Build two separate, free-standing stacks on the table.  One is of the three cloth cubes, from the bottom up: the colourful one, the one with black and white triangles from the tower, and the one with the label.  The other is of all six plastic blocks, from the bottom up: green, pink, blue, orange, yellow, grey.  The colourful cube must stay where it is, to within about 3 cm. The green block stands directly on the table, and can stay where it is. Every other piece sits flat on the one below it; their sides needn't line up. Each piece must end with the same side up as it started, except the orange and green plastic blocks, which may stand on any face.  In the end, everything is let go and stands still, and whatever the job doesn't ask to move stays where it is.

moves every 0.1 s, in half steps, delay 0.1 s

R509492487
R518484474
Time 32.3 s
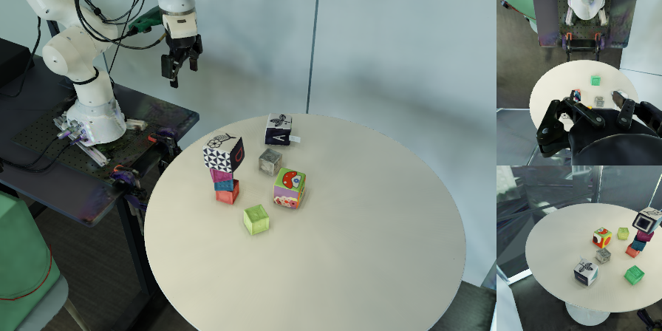C545 R451698527498600500548501588087e347615584

R543492437500496500500
R566500405500492500500
R587520375502488499500
R599538358502486499500
R602556352501486502500
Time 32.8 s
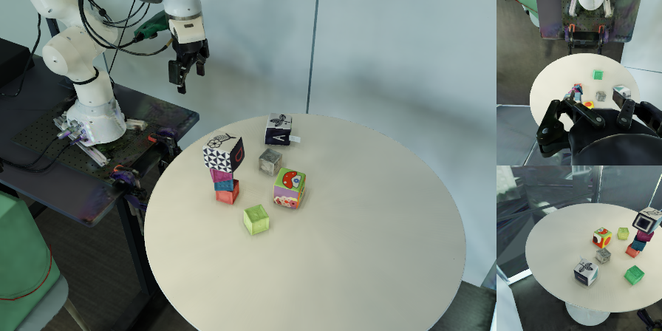C545 R459697517500600500545500589087e355613579

R602564352501486502500
R590566373499488503500
R577564393498490501500
R555558425500492500500
R535552452
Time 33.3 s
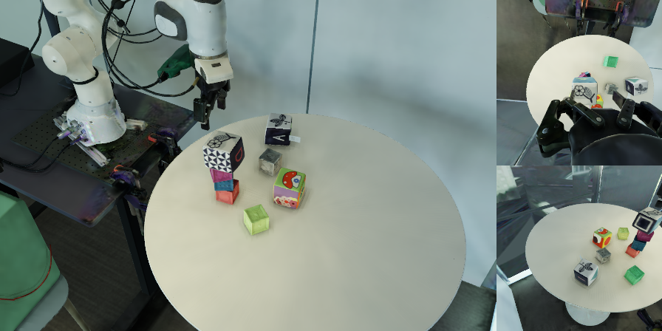C545 R473710496499600500539500592087e378611564

R522540472
R514530482
R511514486
R507504488
R506500490
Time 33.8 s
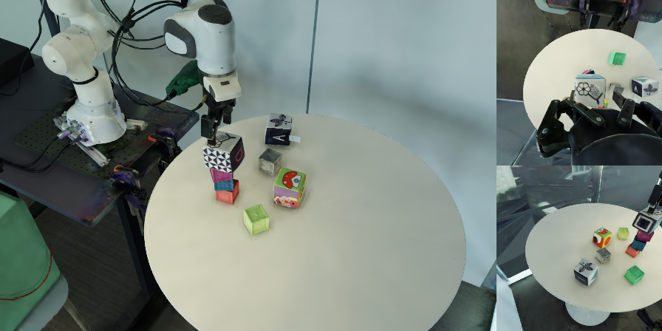C545 R476718493498600500538501592087e385612560

R506498490
R506498490
R506498490
R506498493
R505500496
hold
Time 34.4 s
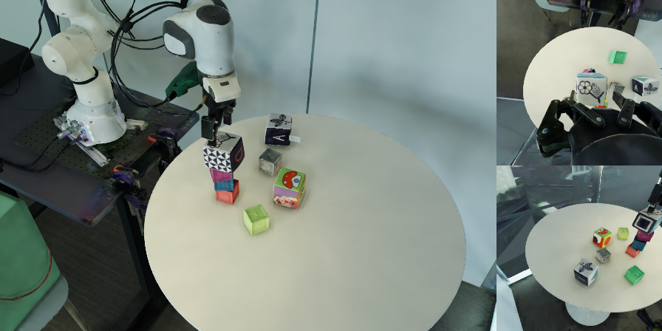C545 R476717491499600500538500593087e385612560

hold
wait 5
R504502498
R505506496
R505508496
R505512496
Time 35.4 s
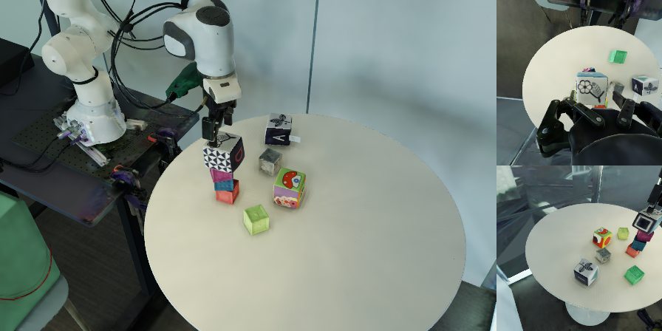C545 R477718491500600500537500593087e385612559

R505512496
R503512496
R503508496
R501504497
hold
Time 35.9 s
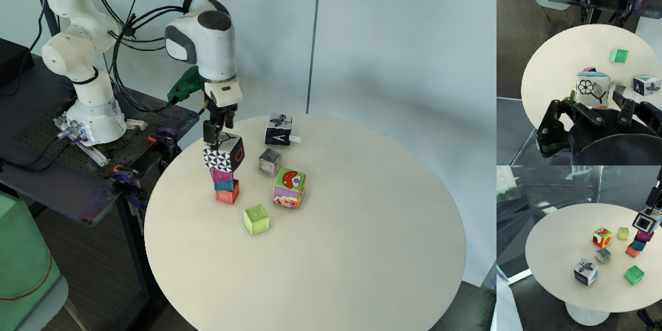C545 R477720491500600500537500593087e386613559

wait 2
R500502500
R500506500
R500512500
R500516500
R498524501
R498528501
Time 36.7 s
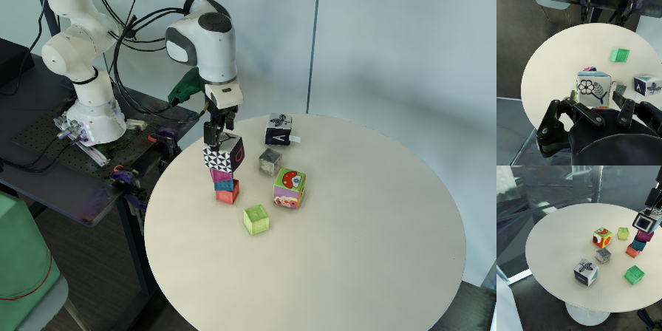C545 R478721490500600500538500593087e387613558

R497530504
R495532504
R494530505
R494526505
R494520505
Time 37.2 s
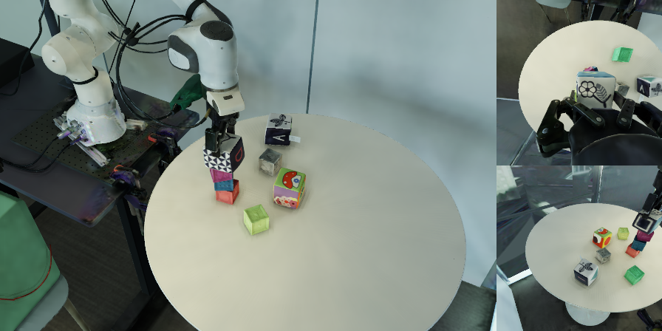C545 R478726490500600500538500593087e389614557

R494514505
R494508505
R494506507
R494504507
R494504507
R494504505
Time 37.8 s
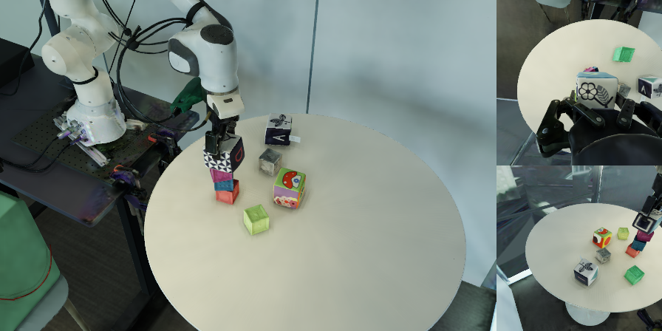C545 R478728490500600500538500593087e390614556

R495500504
R497498504
R496496502
R496496502
R496496502
R496496502
R499496503
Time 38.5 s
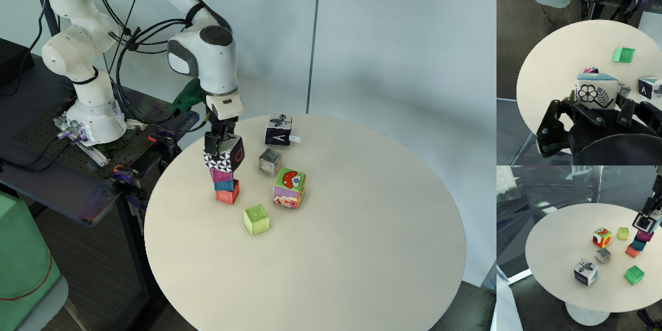C545 R477729490500600500537500593087e390614556

hold
hold
hold
hold
hold
R500500500500498500460
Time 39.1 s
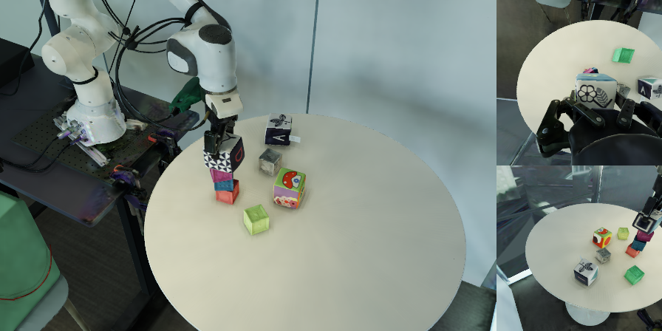C545 R477728491500600500537500593087e389614557

R500500500500500500460
R500500500500500500460
R500500500500500500460
R500502500500500500460
R500502500500500500460
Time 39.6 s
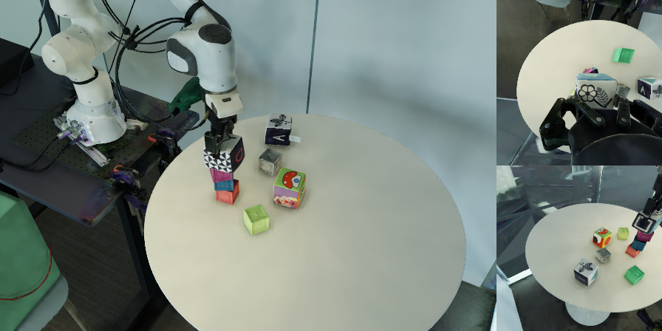C545 R477728491500600500537500593073e389614557

R500502500500500500460
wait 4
R500480500
R502458499
R534436502
R569418505
R613438510502498504490
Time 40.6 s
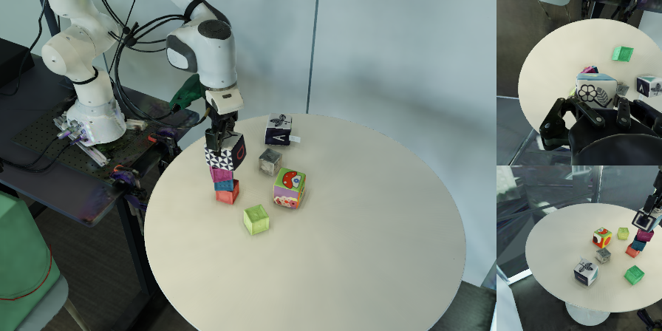C545 R479724490502600499537500593073e389614557

R646468513
R664518511503500507490
R671558505504502509490
R664594500505502511490
R653610496502504510490
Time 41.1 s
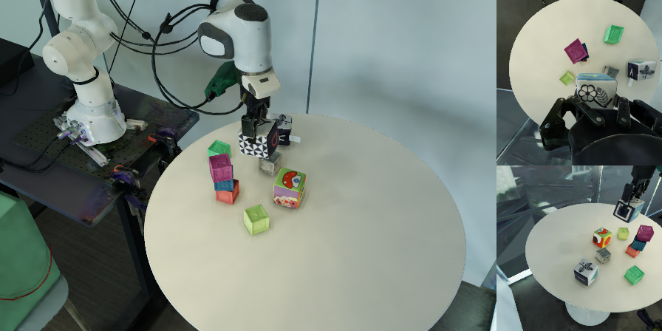C545 R504720495504600499533500594073e400618553

R625612492502504510490
R601608490501504506490
R571588486
R550572485
R533552486
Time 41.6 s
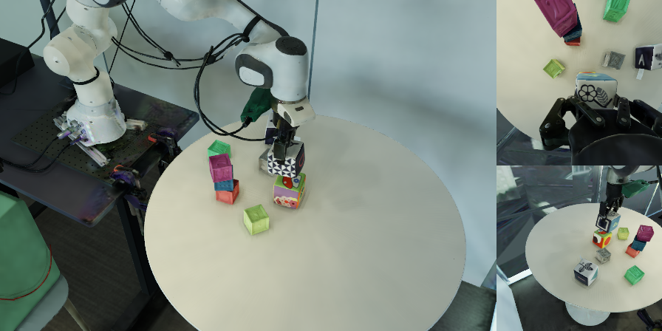C545 R521740496500600501533499594073e419631546

R524540491
R521528492
R517522494
R518516496
R518510496
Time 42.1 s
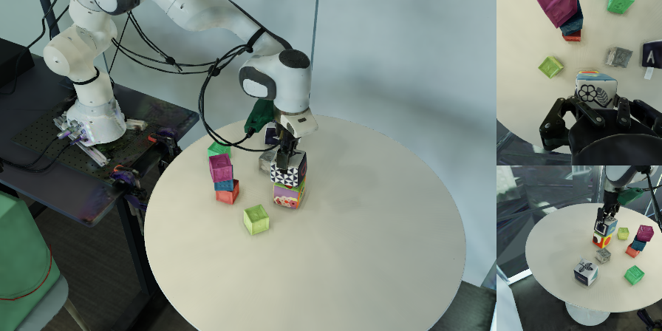C545 R522747495500600501533499594073e422634544

R516508497
R516506497
R516506497
R516506497
R514506496
R509504496
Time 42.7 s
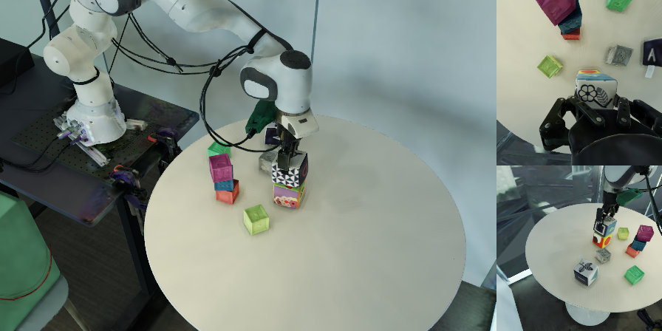C545 R523747495501600501534499594073e423635544

R504504494
R497500495
R493498494
R492496497
R493496499
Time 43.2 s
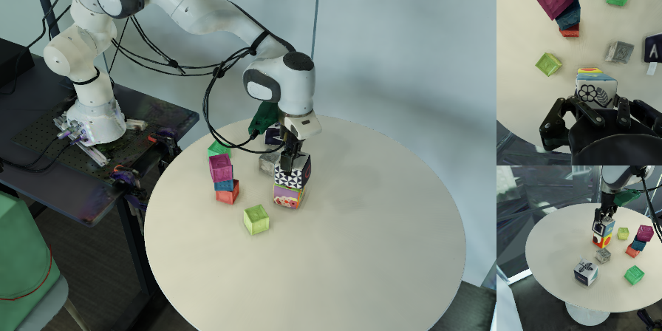C545 R525748494501600500535499594073e424636544

R494496501
R495498503
R495498503
R495498503
R496496502
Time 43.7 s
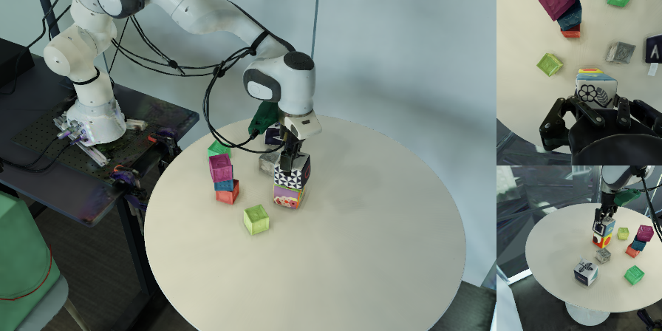C545 R525748494500600500535500594073e424636544

R496496502
R498496501
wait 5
R498504501
R498508501
R496512502501500502490
R496514502
R498514501501500502515
R500514500501500502515
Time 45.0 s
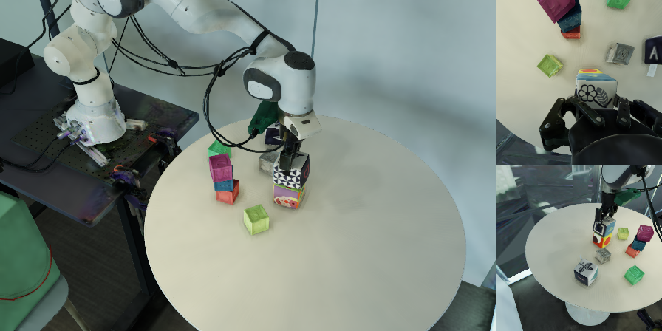C545 R524748494499600500535500594073e424636544

R500514500500500500515
R502514499500500500508
R502512499
R502512499
R502512499
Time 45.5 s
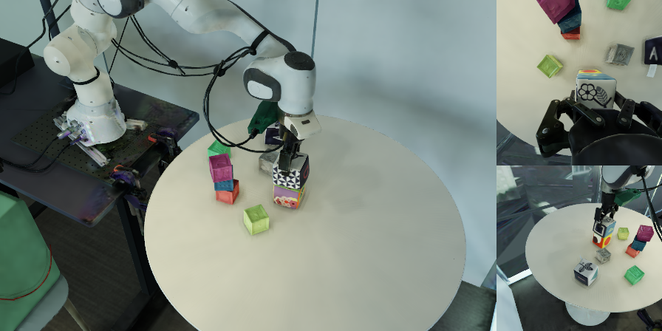C545 R524748494499600501535500594087e424636544

R504512498
R504510498
R505504497
R505500497
R507476497
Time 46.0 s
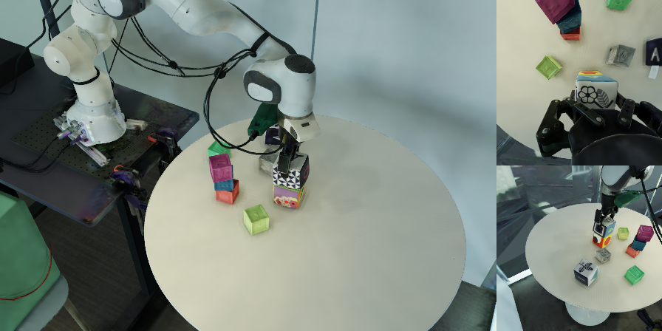C545 R523750495498600501535500594087e425637544

R507456497
R505414506
R498376519500496500500
R486372569501494502500
R479382614501492502500
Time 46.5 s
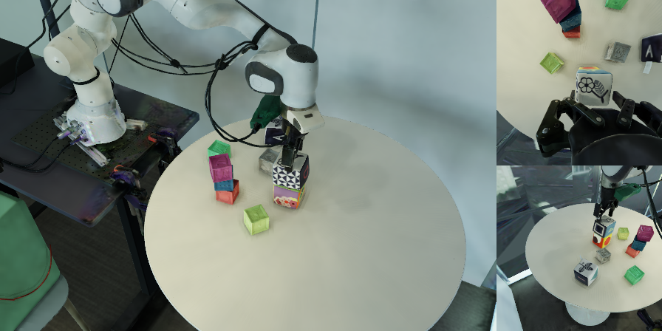C545 R526741494500600500534500594087e423635545

R470426656502488504500
R460468678502486504500
R453508681502486504500
R452530673501486502500
R455548663500486500500
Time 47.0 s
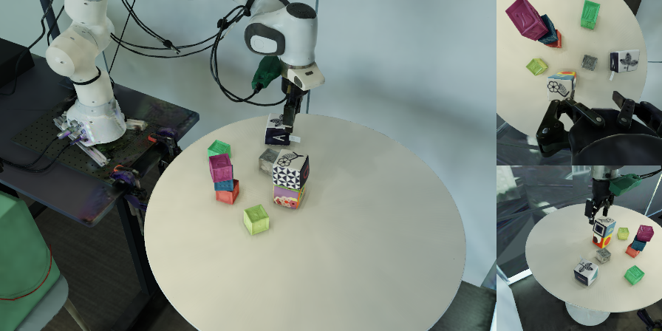C545 R526731522499600500527500596087e416626555

R458556655499486498500
R462568644499488498500
R465578636499490498500
R469582608499492498500
R476584580498492496500
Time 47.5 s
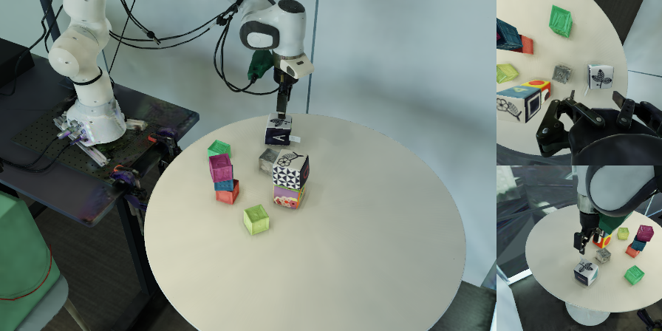C545 R521744552498600500519500598087e415624562

R485578543
R491572518
R495558503
R499546498
R499526498
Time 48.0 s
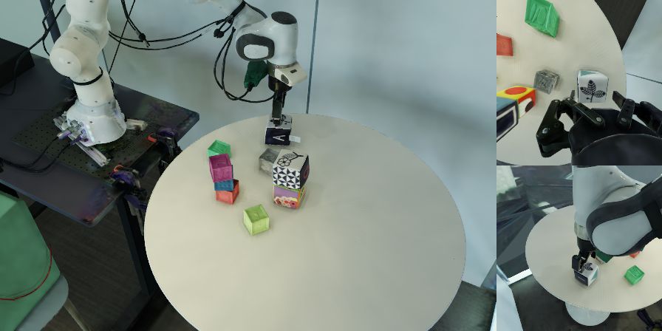C545 R519758560499600499516501599087e419626564

R501512497
R500502496
hold
hold
hold
hold
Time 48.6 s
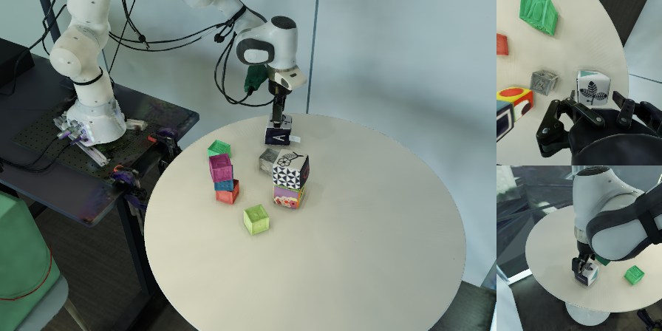C545 R519760560499600499516501599087e421628563

R496500497
R496500500
R496500500
R496500502
R497498504
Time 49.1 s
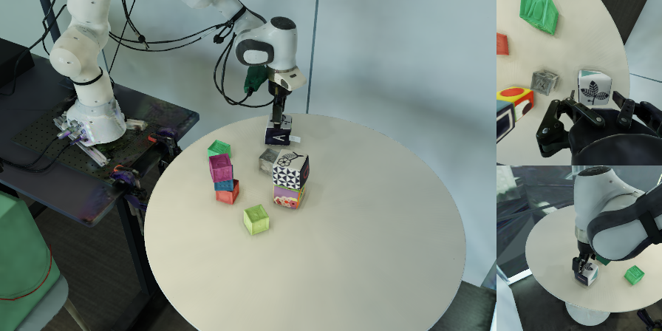C545 R519760559500600499516501599087e420628563

R497498504
R497496504
R499496503
R498496501
R498496501
R497496499
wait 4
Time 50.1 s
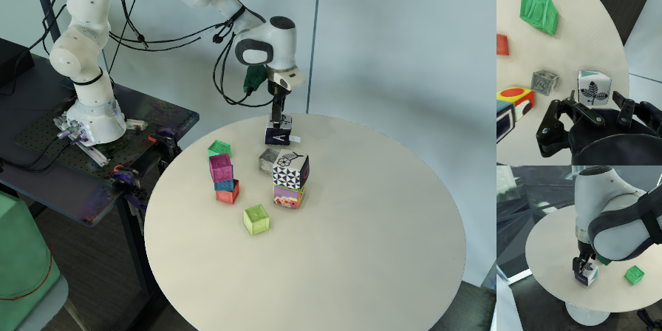C545 R519760560500600499516500599087e420627563

hold
R504506503
R508510503501498502500
R508516503
R508522503
R507532501
R507540501
R509546500
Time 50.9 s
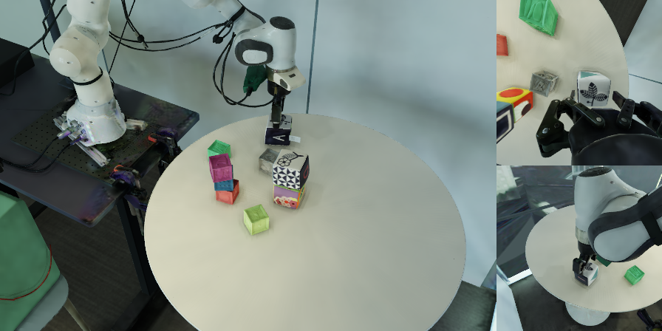C545 R518761560500600500516500599087e420628563

R511550499
R513546498
R513542498
R513534498
R514526498
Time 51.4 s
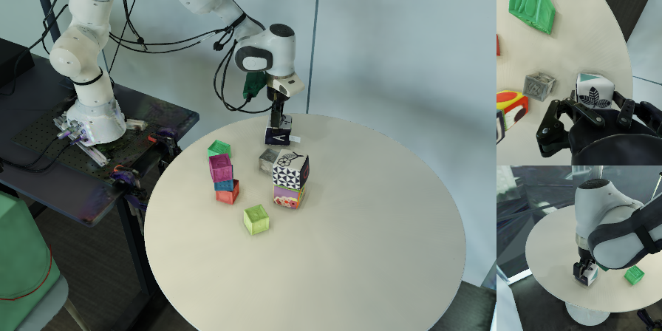C545 R518767561499600500515500599087e423630563

R514520496
R514518496
R514516496
R514516496
R514514496
R514512496
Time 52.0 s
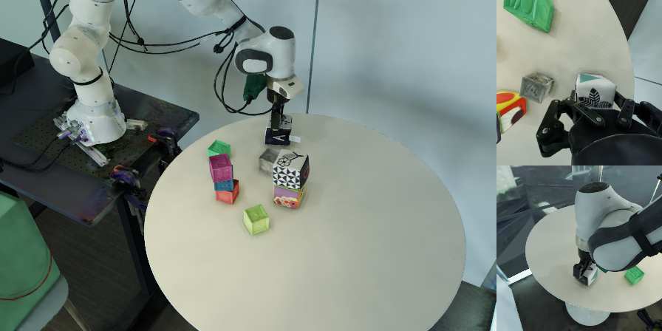C545 R518768561499600500515500599087e424631562

R510506498
R506502499
hold
hold
R498496501
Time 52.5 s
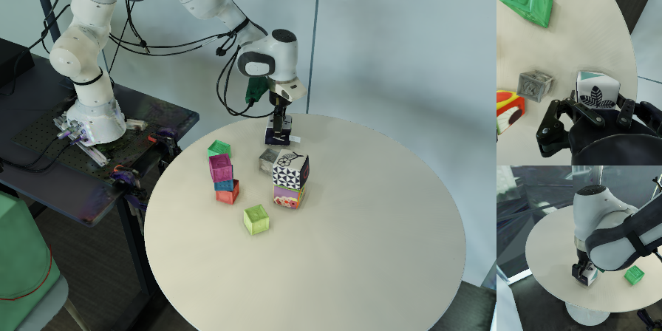C545 R520770560499600500515500599087e426632562

R496498502
R496498502
R496498502
R496498502
R496498500
R497498499
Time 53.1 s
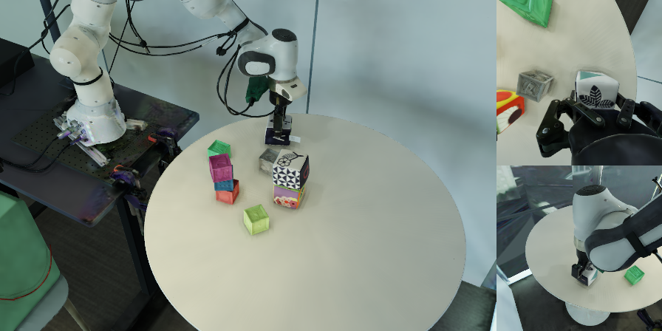C545 R520770560500600500515500599087e426632562

R497498499
R496498500
R496498500
R496498500
R496498500
R496498500
R496498500
R496498500
R496498500500500500460
R496498500500500500460
R497498499500500500460
R498496501500500500460
R498498501500500500460
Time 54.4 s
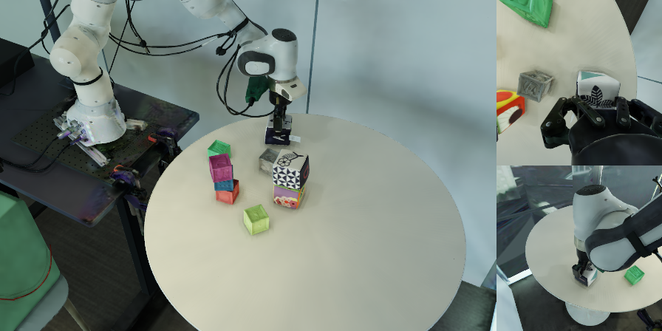C545 R520770560500600500515500599068e426632562

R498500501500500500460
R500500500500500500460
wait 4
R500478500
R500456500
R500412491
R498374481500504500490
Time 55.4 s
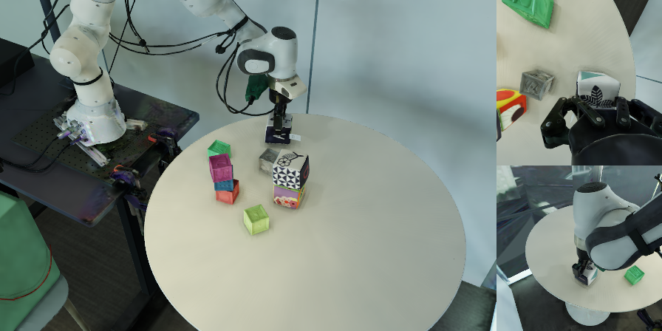C545 R520767560500600499515501599068e424630562

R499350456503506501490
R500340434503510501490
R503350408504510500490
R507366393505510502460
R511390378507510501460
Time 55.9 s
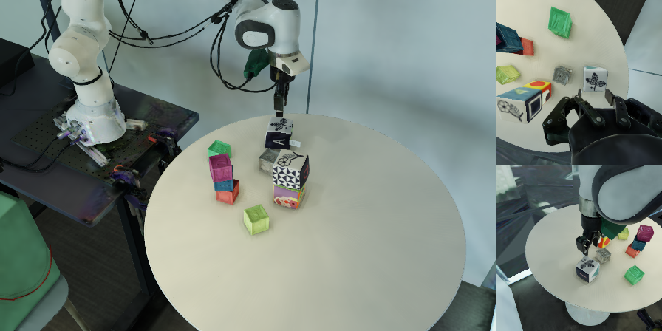C545 R520740548501600497521503598054e412622563

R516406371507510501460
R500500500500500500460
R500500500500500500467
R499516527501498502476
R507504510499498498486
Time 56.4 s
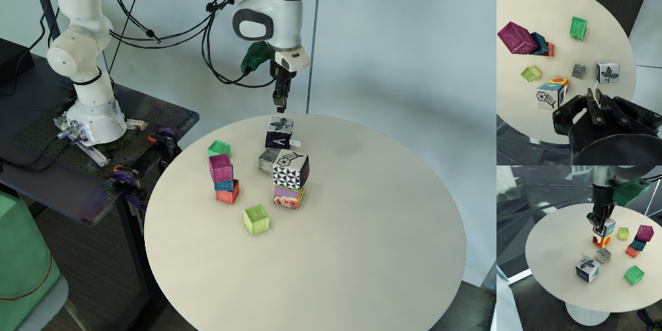C545 R519728535500600497526503596009e408620561

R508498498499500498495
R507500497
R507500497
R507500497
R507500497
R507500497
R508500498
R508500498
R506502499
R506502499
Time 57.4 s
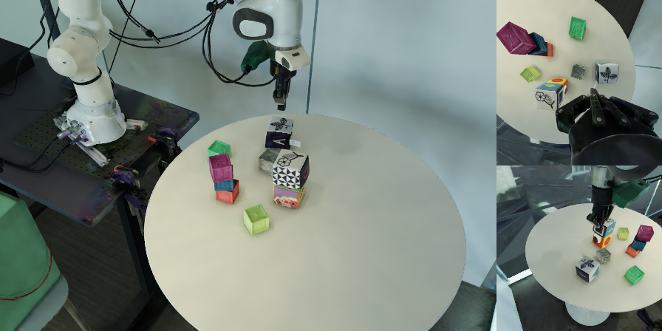C545 R519728535500600496526503596000e408620561

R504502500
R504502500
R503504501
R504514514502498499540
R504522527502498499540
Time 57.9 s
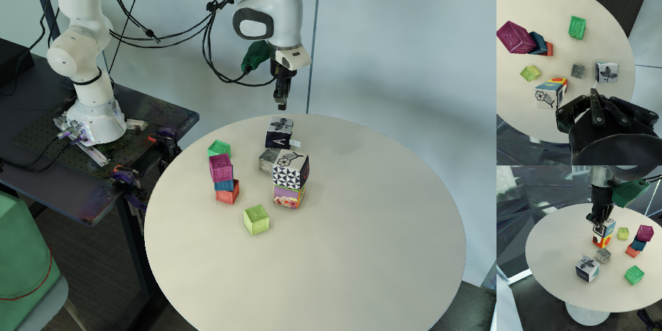C545 R520728536501600496526503597001e408620561

R502554552502496499540
R500582571504494500540
R497610583505490502540
R497624588505488502540
R498616574504490500540
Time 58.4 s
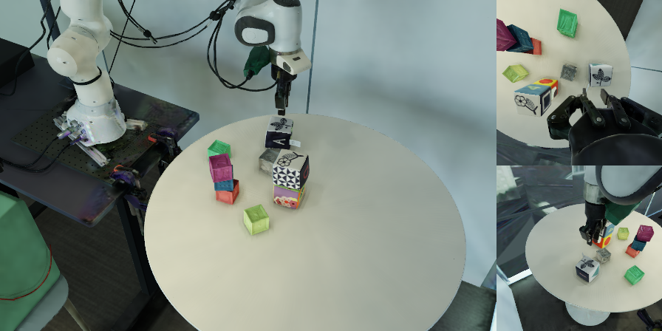C545 R521739546501600499522501598043e412622561

R497604559503494501540
R497582535501496502531
R497566517500498500522
R495550504500500500514
R494540501498500501505
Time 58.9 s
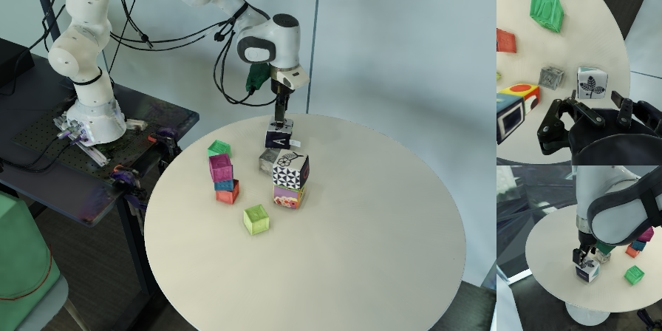C545 R521756555501600501518499598085e419627561

R493526499
R493516499
R495508498
R495506498
R495504498
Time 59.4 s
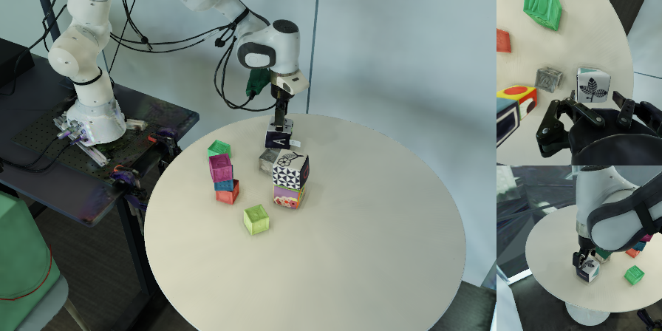C545 R521760555501600501518499598087e421629561

R496504500
R496502500
hold
hold
hold
